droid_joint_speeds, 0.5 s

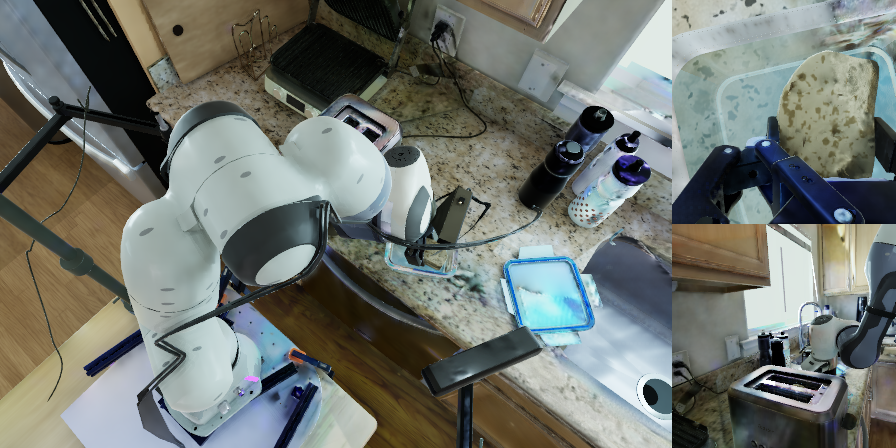R joints -23 16 3 -137 -45 157 -84, 488 -194 18, 6 -32 -94, -97 -26 2, 64. Camera 40 -292 984, 34 29 -90, 64 -77 -1

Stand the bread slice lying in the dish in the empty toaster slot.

[0.00, -0.02, 0.01, -0.01, 0.02, -0.01, -0.02, 0.26]
